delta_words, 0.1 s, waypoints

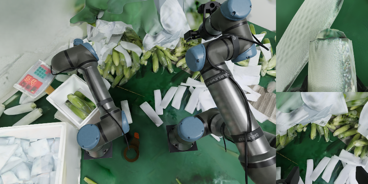R 273 591 593, -5 87 49, 100 0 9, 88. L -571 1235 855, -32 91 -28, -39 14 91, 67. Camera 1270, -1 89 46, 100 1 0

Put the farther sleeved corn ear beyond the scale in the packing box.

R open 1 L left 35 up 63 near 9 tipnear 3 cw 2 tipleft 9 close 39
